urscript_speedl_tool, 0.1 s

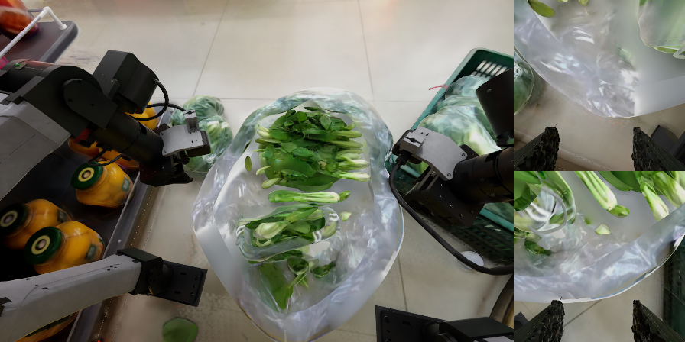R 232 370 133, -20 96 20, 72 0 70, 46. L -196 380 210, 23 97 8, 30 1 -96, 48. Camera 690, -10 88 46, 99 11 0

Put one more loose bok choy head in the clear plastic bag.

speedl(in_tool([0.000, 0.000, 0.000, 0.00, 0.00, 0.00]), a=5) # right
rq_move(128) # right
speedl(in_tool([0.000, 0.000, 0.000, 0.00, 0.00, 0.00]), a=5) # left
rq_move(123) # left
